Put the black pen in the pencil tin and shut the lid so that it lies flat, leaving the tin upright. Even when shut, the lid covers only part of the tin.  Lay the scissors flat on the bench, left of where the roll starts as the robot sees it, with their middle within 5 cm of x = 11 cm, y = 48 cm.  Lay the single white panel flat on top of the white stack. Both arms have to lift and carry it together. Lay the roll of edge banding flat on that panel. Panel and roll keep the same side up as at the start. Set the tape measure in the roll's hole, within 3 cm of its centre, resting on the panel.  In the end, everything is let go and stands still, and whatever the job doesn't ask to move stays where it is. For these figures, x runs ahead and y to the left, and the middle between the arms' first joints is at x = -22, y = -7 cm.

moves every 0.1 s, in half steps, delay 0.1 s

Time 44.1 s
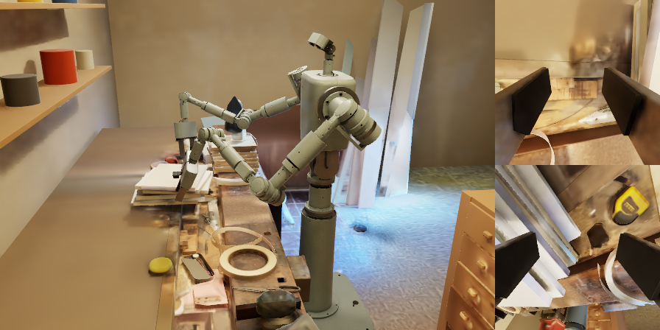C520 R419691812505598479551516584086e496647824 L429688671460590516487477597055e514647597

R526568577532546501500 L597534420483460508500
R526586555518528500500 L595530422483462510500
R526606541508512501500 L595532418481462510500e582576509
R527616529504508498500 L596532416481462508500e592580522
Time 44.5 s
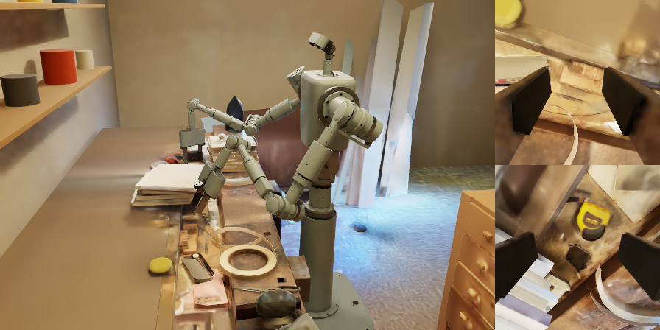C520 R424706826499600496572503569088e506657828 L449694653452587489459489590055e528663595

R528616521504508498500 L599536422483462508500
R521586512504506498500e531530489 L593544420481462508500
R515558506e519520488 L587552417481464508500e597556511
R506530499 L577564418483468506500e614558510
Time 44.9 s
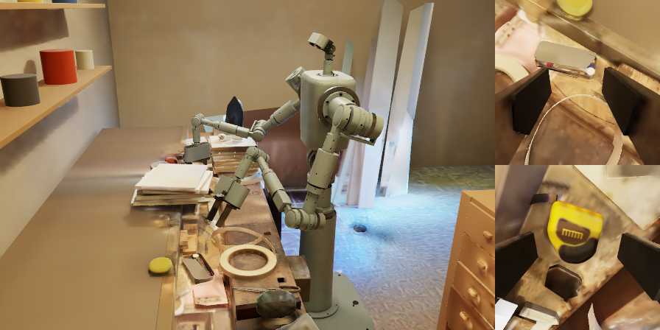C520 R429727832500600500576500565088e514664829 L469701634453580463435497576055e545675596

R502506500 L575580422487470505500
L555564442492480503500
L535544459494488501500e565522509
L516520480496494500500e544516519
